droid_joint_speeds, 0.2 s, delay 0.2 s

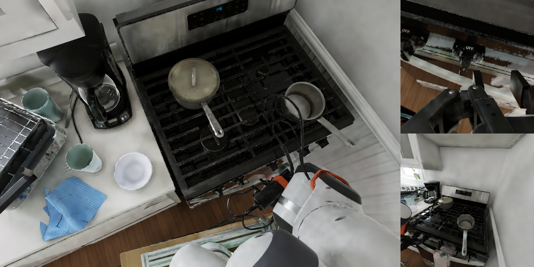R joints -43 -5 -20 -168 74 146 21, 214 -228 21, 55 19 -81, 43 -90 8, 33. Camera 152 30 894, 33 -11 -94, -24 -97 2

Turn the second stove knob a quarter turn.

[0.04, 0.15, 0.03, 0.05, 0.28, -0.03, -0.18, 0.63]
